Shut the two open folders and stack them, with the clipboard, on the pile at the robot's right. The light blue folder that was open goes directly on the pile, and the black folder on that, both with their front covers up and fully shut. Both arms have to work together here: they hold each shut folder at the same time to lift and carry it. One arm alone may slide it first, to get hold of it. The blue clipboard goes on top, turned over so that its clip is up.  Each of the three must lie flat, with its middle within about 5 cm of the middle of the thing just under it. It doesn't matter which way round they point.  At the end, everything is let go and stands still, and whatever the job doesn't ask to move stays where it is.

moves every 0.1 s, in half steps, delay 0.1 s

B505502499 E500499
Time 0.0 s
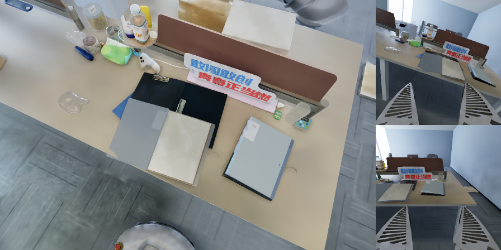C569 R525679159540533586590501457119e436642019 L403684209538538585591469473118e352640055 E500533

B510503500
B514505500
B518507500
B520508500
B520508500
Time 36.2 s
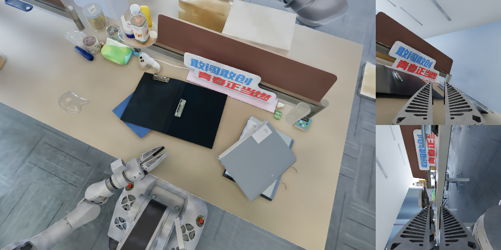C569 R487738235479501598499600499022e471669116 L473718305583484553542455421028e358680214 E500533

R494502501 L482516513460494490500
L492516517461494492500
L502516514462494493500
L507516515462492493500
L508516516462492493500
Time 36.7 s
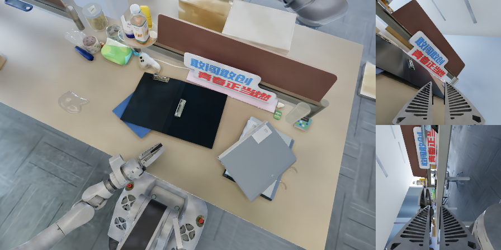C569 R486739235478500597499600499022e471670117 L471722309578497562542429444028e352678208 E500533

L508516516459494492500
L509516516461494492500
L511516515462494493500
L511514515462494493500
L513510514462494493500
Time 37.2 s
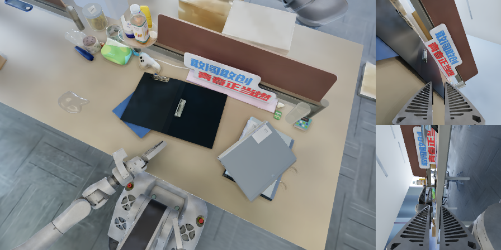C569 R485739235477500597499600499022e472670117 L473726314574515565540412475028e351677206 E500533

L514510516461494492500
L515508517464494493500
Re508498494 L512508516468494493500
Re510496493 L509504511478496495500
R505502497 L509502509482498495500
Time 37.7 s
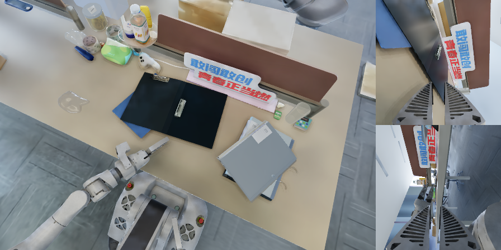C569 R485739235477500597500600500022e472670116 L475729318572531562535407505028e354679207 E500533

L508502507482498495500
L506504508483496497500e520508500
L508504507483496497500e522508499
L509502505485498496500
L507500506487498495500
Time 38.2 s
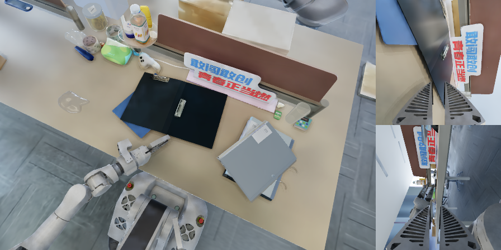C569 R485739235477500597500600500022e473670116 L476731320571538559532407520028e358680208 E500533

L503502503492500497500
hold
L499504498
L499504498
L499504498
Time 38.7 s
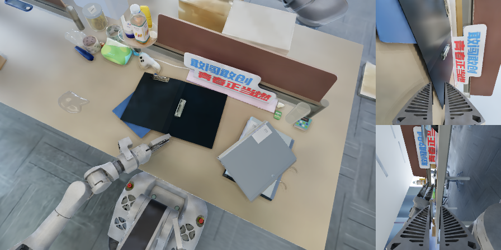C569 R485739235477500597500600500022e473669116 L477730321572539558530408524028e359680209 E500533

hold
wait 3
L500506500
L500510500
L500508500
L503506501
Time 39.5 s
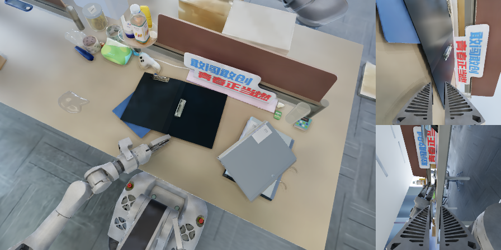C569 R485739235477500597499600499022e473669116 L477732320572539557531408525028e359680210 E500533

L503508501
L502508499
L502510499
L502508499
L502508499
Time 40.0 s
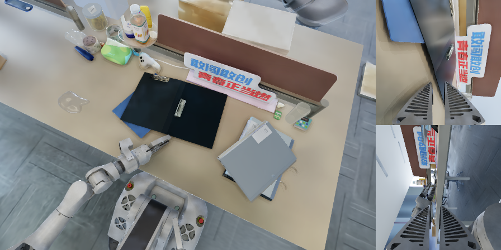C569 R485739235477500597499600499022e473669116 L477734320572539557530408525028e359680210 E500533

L502508499
L500510500
L501506502
L500500500
hold
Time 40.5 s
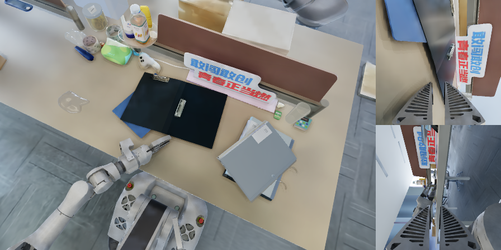C569 R485739235477500597499600499022e473669116 L477735321572539558530408525028e360680210 E500533

hold
hold
L500498500
L501496502
L503496512
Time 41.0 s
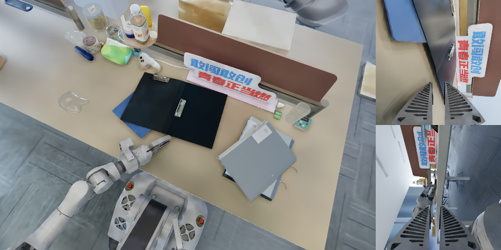C569 R485739235477500597499600499022e473669116 L477735321572539557530408525028e360680210 E500533

L508496523
L510498526
L510498522
L509498516
L508498512
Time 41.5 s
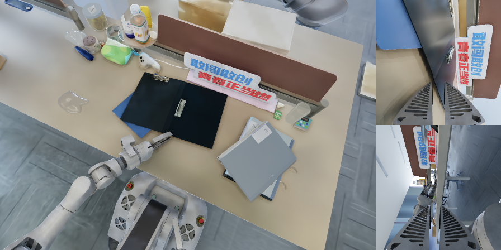C569 R485739235477500597499600499022e473669116 L478735325571539558531408524028e361681214 E500533

L507498510
L507496510
L507496510
L507498510
L506498508
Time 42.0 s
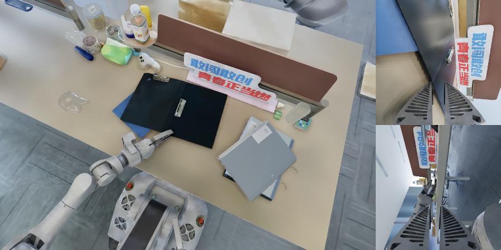C569 R485739235477500597499600499022e473669116 L479735328572539558531408524028e362681217 E500533

L506496504
L504496500
L504496498
L504496500
L504498500
L504498498
L502498499
hold
L500500500499500498472
L500500500499500498472
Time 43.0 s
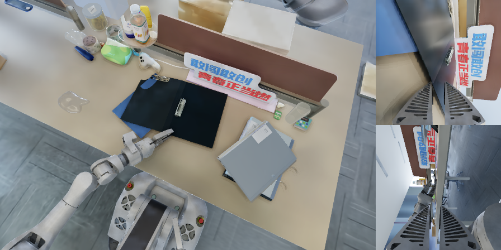C569 R485739235477500597499600499022e473669116 L480735328572539557531408525019e363681217 E500533

L500502500499500498490
L498504501500500500493
L497504497502500499493
L495504494502500499493
L483506477505500496493
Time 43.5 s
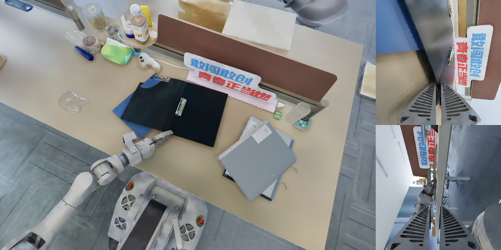C569 R485739235477500597499600499022e473669116 L480735328573538558529407524008e362681217 E500533

L472506464507500492493
L463506449506500493494
L459508440505502496494
L457508436503502497495
L457510436502504499495
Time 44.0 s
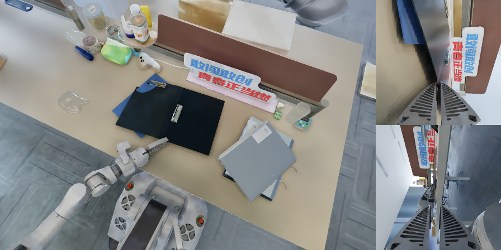C569 R485739235477500597499600499022e473669116 L475734319575530559523405520006e357680209 E500533

L458508433
L458508433502504499495
L458508433
L459508435503504501496
L459508435504506498496
